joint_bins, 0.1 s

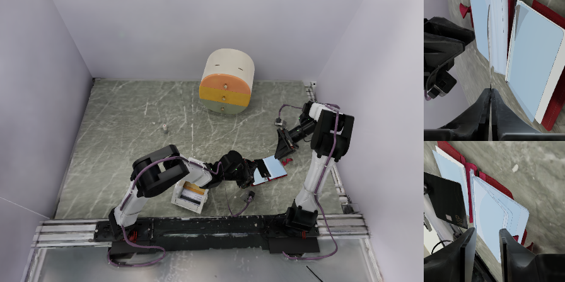R joints -16 131 90 -83 -39 -47, 288 -297 37, -24 73 -64, 21 -61 -77, 24. L joints -64 122 60 34 15 94, 234 -193 49, 15 -89 -44, -14 42 -90, 0. Camera -175 35 938, 51 -5 -86, -3 -100 4

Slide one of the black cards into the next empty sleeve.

128 128 128 128 128 128 67 128 128 128 128 128 128 0
